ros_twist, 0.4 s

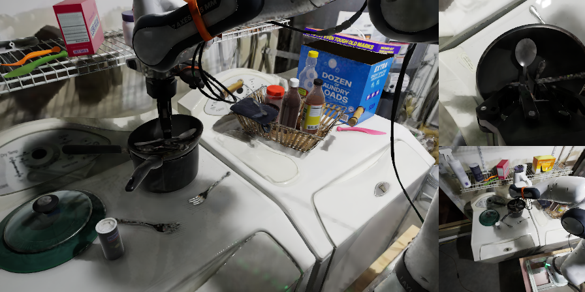R 607 232 143, -2 -2 -100, -90 45 1, 15. Camera -2 523 564, 65 -50 -57, -60 -80 2

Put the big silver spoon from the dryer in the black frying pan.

twist: {linear: {x: 0.000, y: -0.001, z: 0.042}, angular: {x: 0.01, y: 0.00, z: 0.00}}
gripper: {position: 0.022}
